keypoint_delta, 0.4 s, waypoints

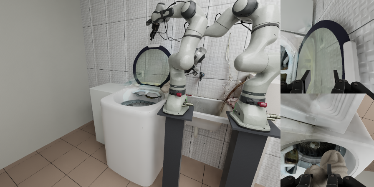R 356 274 1241, -55 83 13, -26 -2 -97, 22. L 136 -140 1589, -19 78 59, 47 -45 76, 44. Camera 513, 0 31 95, 100 1 0

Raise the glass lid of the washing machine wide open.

R545479471509509473519509517 L499501497498502496502498503
